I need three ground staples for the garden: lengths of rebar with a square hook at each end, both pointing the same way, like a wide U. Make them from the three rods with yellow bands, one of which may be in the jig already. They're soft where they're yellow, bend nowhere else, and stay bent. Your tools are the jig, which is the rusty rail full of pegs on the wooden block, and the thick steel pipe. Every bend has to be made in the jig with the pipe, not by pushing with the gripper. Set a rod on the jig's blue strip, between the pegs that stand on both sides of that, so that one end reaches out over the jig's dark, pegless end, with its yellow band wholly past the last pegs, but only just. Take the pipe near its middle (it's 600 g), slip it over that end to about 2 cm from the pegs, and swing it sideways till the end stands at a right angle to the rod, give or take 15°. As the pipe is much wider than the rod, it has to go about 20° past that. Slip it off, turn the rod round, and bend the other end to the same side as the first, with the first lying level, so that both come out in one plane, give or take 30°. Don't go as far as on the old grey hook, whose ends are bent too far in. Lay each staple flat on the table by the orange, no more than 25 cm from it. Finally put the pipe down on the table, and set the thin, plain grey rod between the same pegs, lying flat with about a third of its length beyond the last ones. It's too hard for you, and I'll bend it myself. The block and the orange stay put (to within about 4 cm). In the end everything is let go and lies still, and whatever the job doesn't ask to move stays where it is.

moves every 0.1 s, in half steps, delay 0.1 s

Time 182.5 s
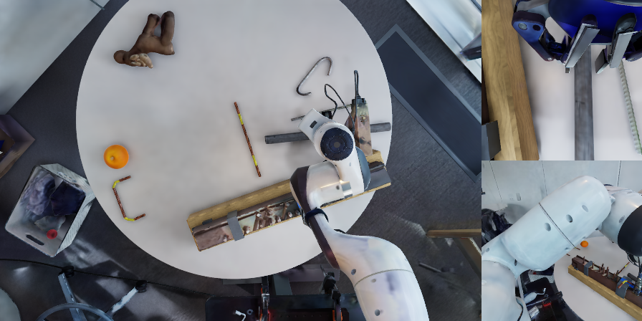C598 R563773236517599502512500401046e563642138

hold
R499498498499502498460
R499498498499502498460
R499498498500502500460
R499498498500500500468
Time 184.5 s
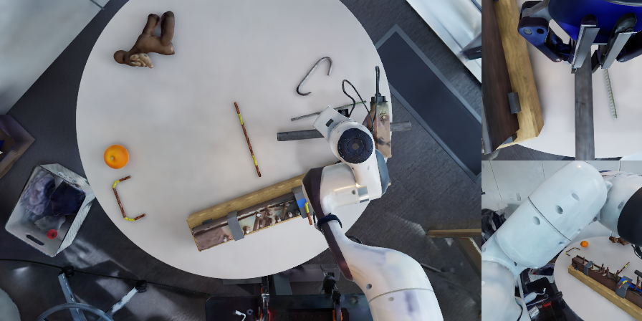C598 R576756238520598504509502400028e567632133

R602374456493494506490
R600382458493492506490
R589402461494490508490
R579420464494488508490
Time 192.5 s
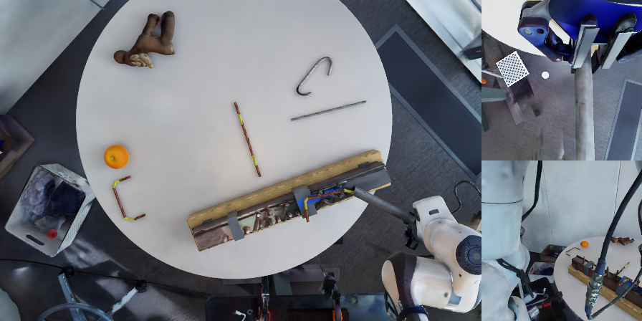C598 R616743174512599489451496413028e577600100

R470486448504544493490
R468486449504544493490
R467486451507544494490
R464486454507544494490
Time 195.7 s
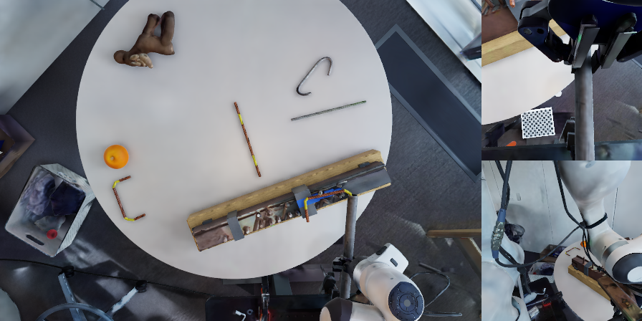C598 R572742147498598482400498505028e559589083

R493490498501506498490
R496492499
R499494498
hold
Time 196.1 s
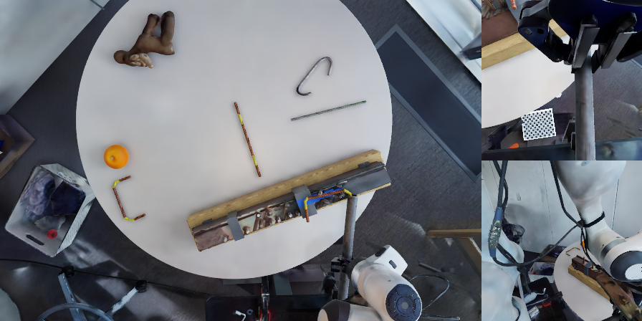C598 R572741147498598483400499507028e558588082

hold
hold
hold
hold
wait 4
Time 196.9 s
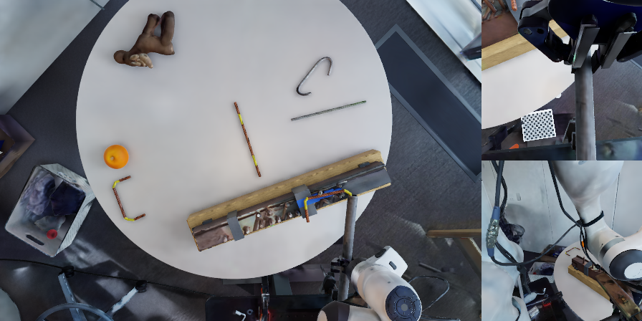C598 R571741147498599483400500507028e558588081

hold
R508502491500492500490
R514504483500486500490
R522504475500480500490
R528502475499474498490
R539496478503470497490
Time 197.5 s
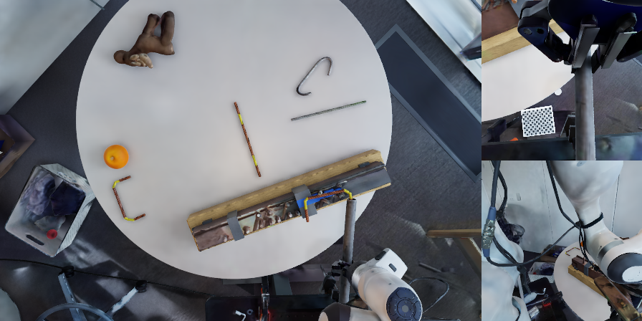C598 R573743141498598480400498502028e558588080

R550492479505468496490
R557490475506466498490
R563490473508466498490
R572488481510462497490
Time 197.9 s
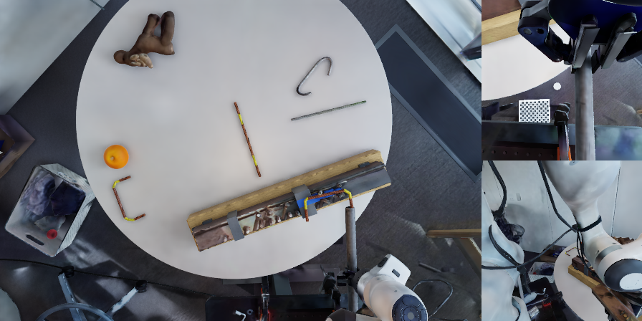C598 R579743135499598478401497489028e558587077

R578488488509458495490
R582486497509456495490
R582486501509456495490
R567488509512464497490
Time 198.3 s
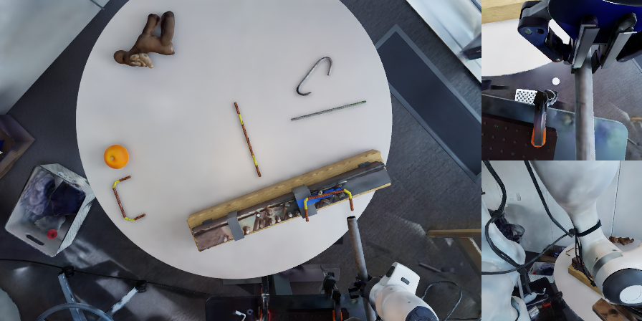C598 R587742130502598478403497474027e559587075

R556458513512468497490
R550430514509472495490
R541432517508478493490
R532444518508484493490
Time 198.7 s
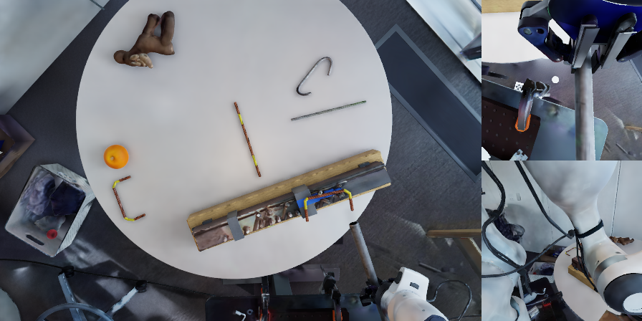C598 R593737129504598480407496464027e558586071

R524464518507488494490
R521480515505490496490
R519488515505490496490
R520490517505492496490
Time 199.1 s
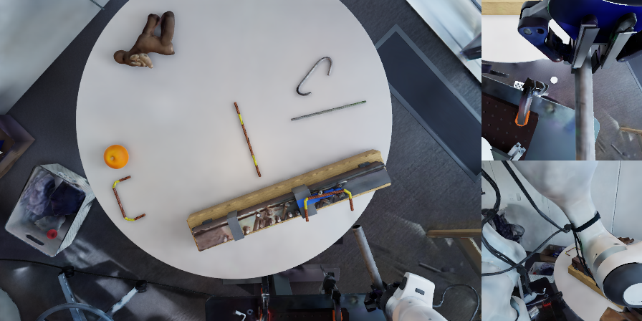C598 R593734130505598481408497462028e556586066

R520490517505494496490
R517492516505494496490
R513494515503496497490
R506498513
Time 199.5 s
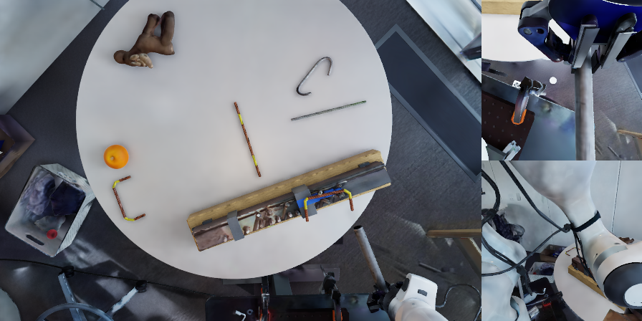C598 R596733131506598484408499460027e555586065

R502500508
R499502504
R499504502
hold
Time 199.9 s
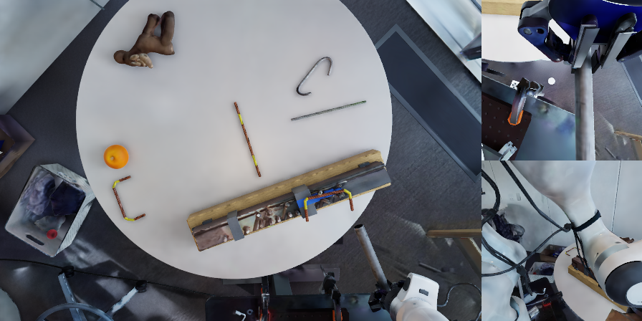C598 R596732132507598484409500459028e555586066

hold
hold
hold
hold
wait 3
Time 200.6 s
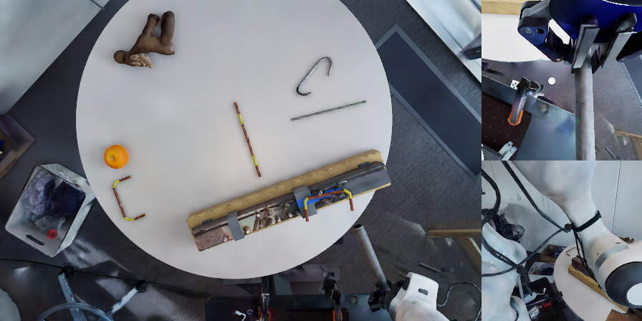C598 R596733132507598484409499459028e556586066

hold
hold
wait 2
R496484514500508500490
R491470528500516500490
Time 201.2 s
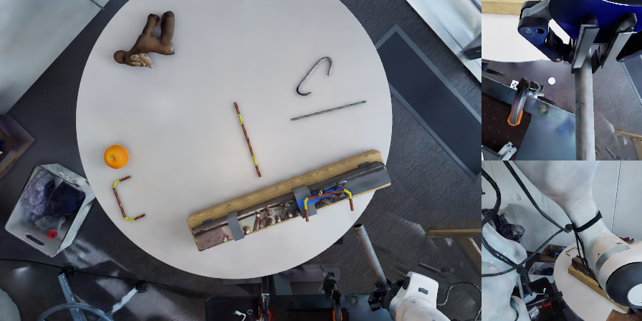C598 R596732133507598484408500461028e556586066

R480442554500530500490
R468418574499540502490
R455404596499548502490
R448400607499552504490
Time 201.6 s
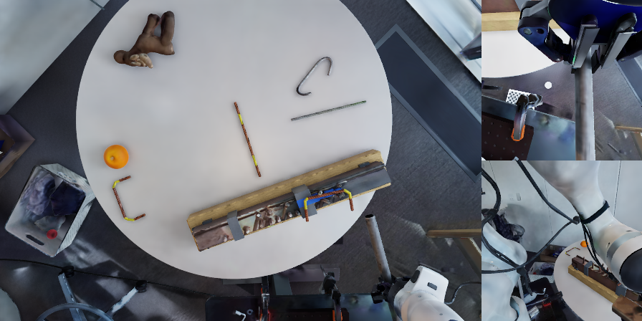C598 R595724142506598483403502476027e555586067

R445420604499550504490
R447442597498546507490
R451464587496542507490
R453484587495540510490
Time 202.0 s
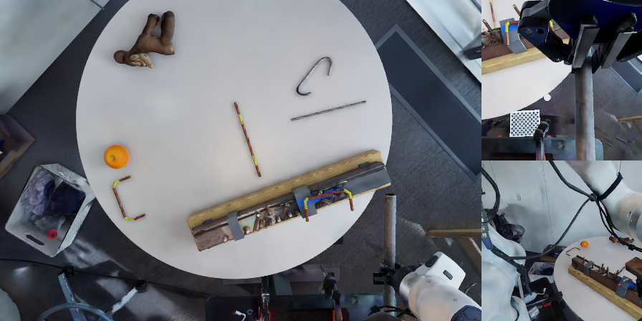C598 R589713159503599485400504503027e555586071

R452494591495538510490
R451498596495538510490
R458500571494528508490
R459502573494528508490
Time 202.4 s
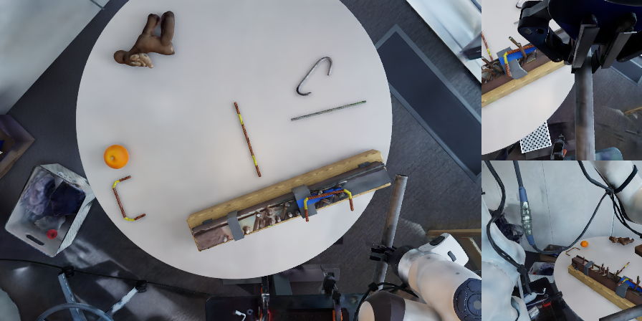C598 R586712170500599485402503518027e558588078

R455500576494530508490
R452498585496534509490
R457498567496526509490
R456500571495526510490
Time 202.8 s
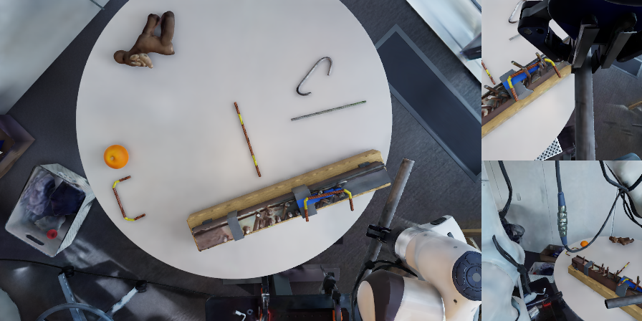C598 R582712182497599486406502534027e561591088

R455500574494530508490
R450500586494534508490
R455500567494526508490
R454502570494526508490
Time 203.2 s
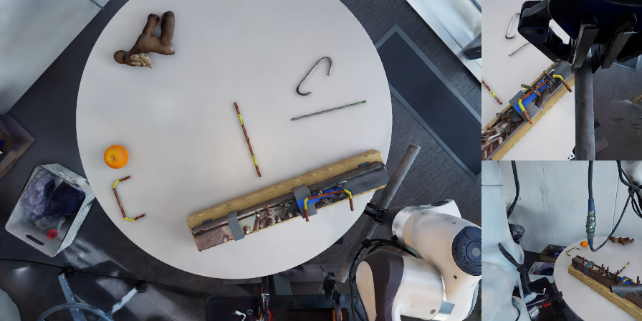C598 R579712192495599487411502546028e563593094

R453502574494530508490
R450502586494534508490
R455502565494526508490
R455514567494528508490
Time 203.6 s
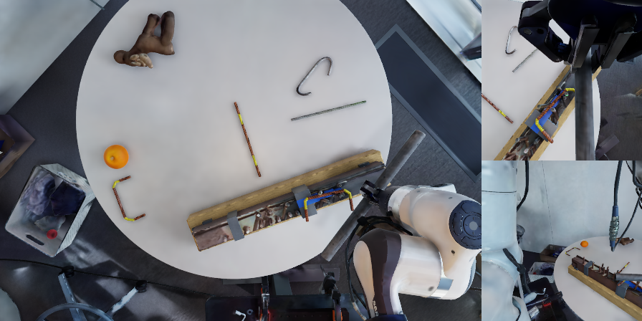C598 R575712203493599489419501558028e565598102

R456526569494532508490
R456530569494534508490
R455546567494536508490
R457562565494538508490
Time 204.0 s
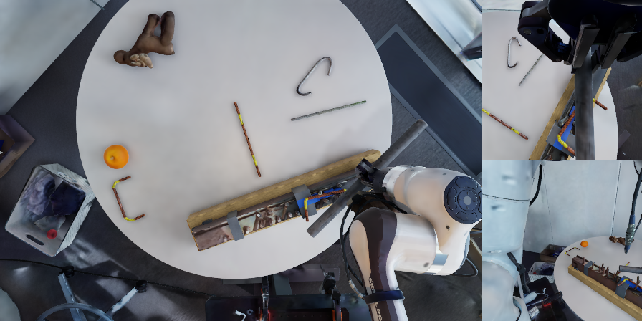C598 R572716213491599490429501571028e566603110

R461566559494536508490
R464578556496536507490
R468586553498536507490
R469592551497536505490
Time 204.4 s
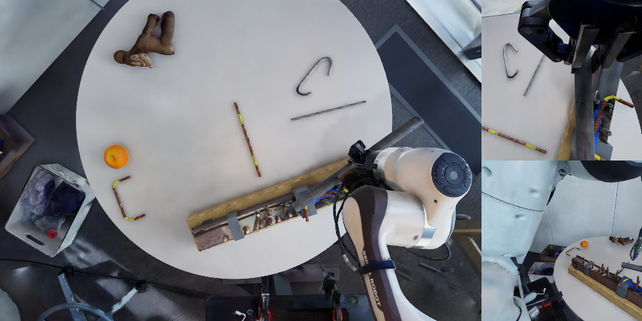C598 R569728222487599491446500584028e567611118

R471570538497528505490
R471570536499528504490
R471572538499530504490
R470580540499534502490
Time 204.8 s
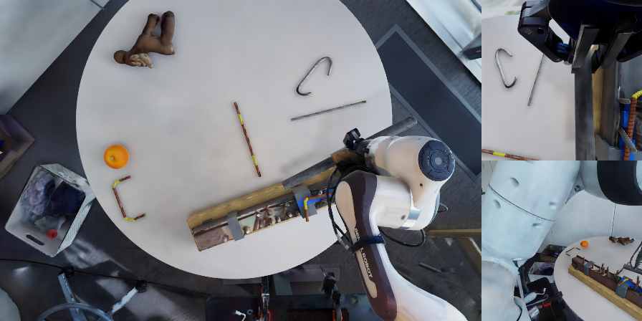C598 R567739227485599494459500591028e567619125

R472564531497526503490
R470572534497526503490
R471576538499528502490
R472582539499532502490
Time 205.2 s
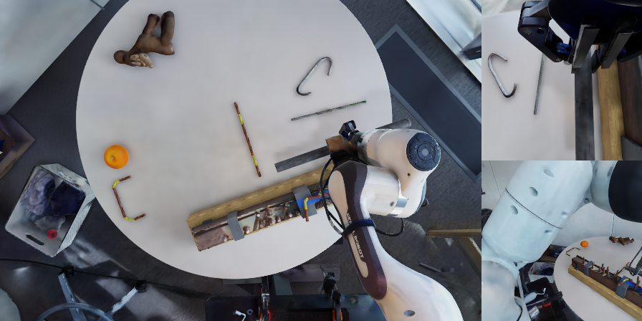C598 R566749231484599496472500596028e567626130

R471590538499530502490
R474590531499526502490
R476578526499520502490
R478566517499512502490
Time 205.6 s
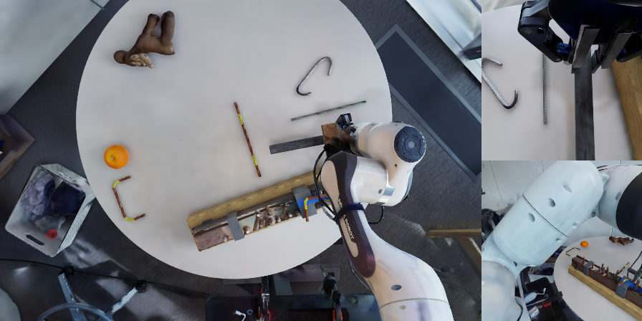C598 R564760235483599498484500599028e567633134

R481554512499506502490
R483544507
R482536503
R482532501
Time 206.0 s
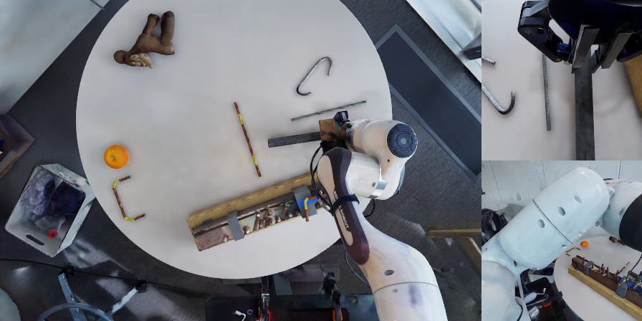C598 R564766236483599498486499599028e567639136

R481528499
R481528499
R481528499
R481528499
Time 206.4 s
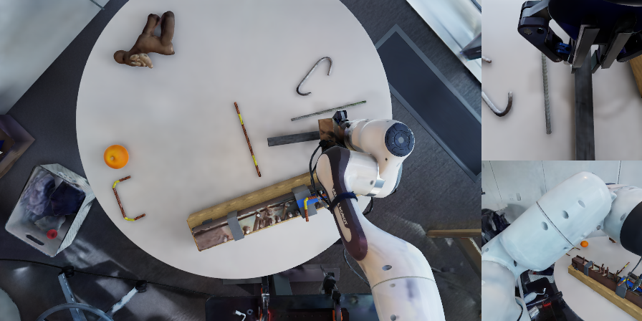C598 R564769237483599498486499599028e567641137

R480526497
R482520497
R482516497
R482510497
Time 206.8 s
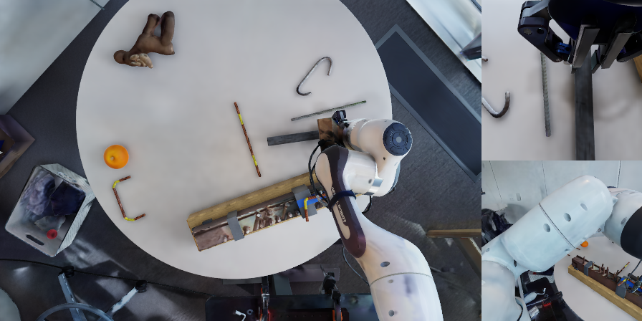C598 R564771237483599498486499599028e567642137

R482508497
R482508497
R482508495
R484508494
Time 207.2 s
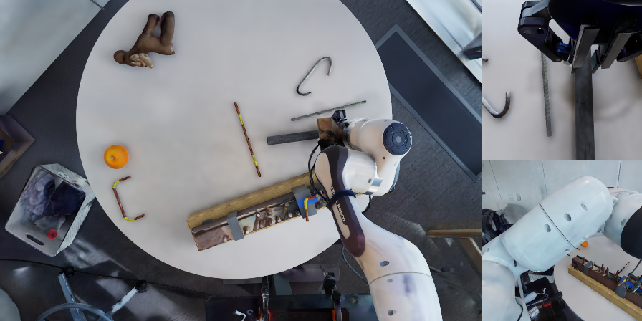C598 R563772237483598498487499599028e566643138

R488506495
R495504497
hold
R504498499
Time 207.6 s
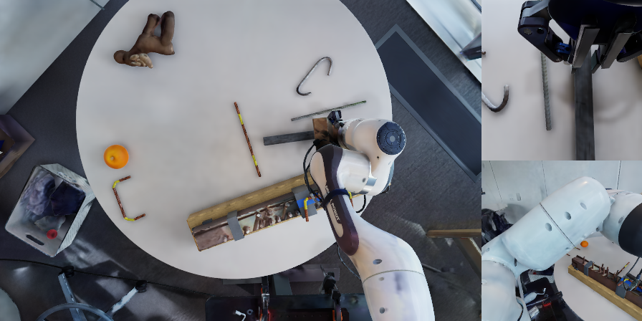C598 R562773237483598498487500599028e564643138

R504498499
hold
hold
hold
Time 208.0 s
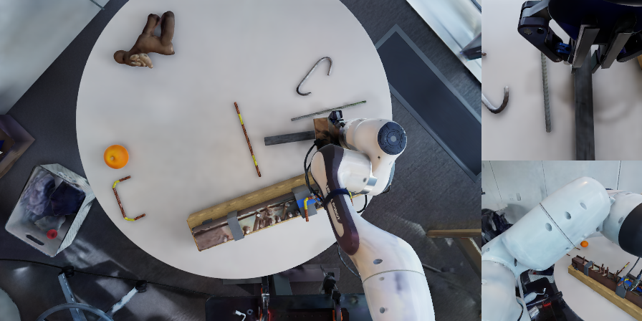C598 R562773237483599498486500599028e564643138

hold
R499500498498500501517
R499500498498500501517
R499498498498500501517
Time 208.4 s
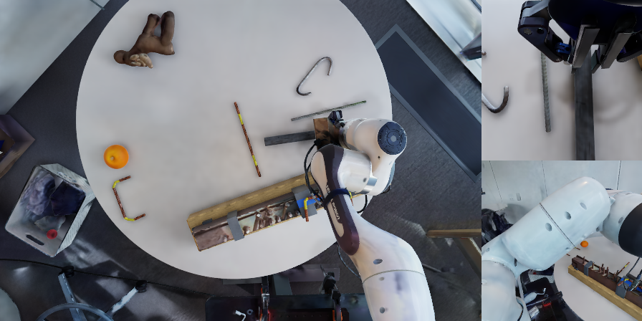C598 R562772237483598498486500599035e564643138

R498502494498500501509
R499508490
R499510490
R499510490
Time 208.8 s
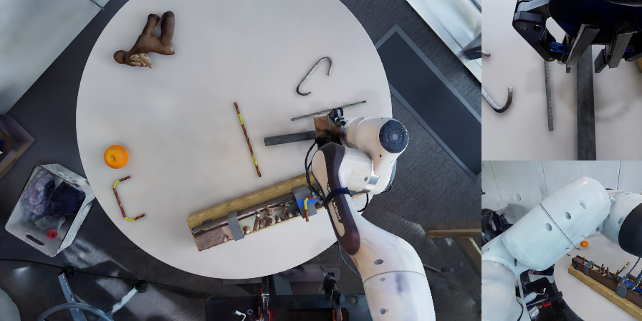C598 R562771237483598497486500599044e564643138

R500510492
R500508494
R499506496
hold
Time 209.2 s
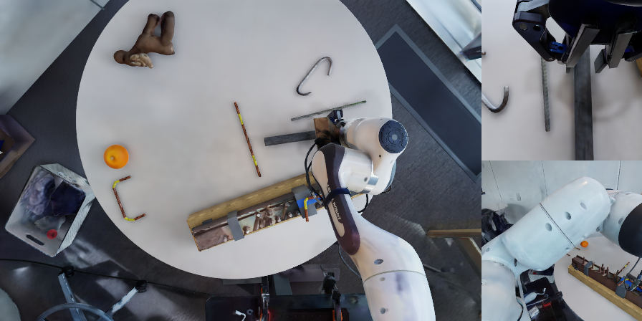C598 R562772236483598496486501599044e564643138

R499484502
R501464504
R504426491503498497500
R505390476503496495500
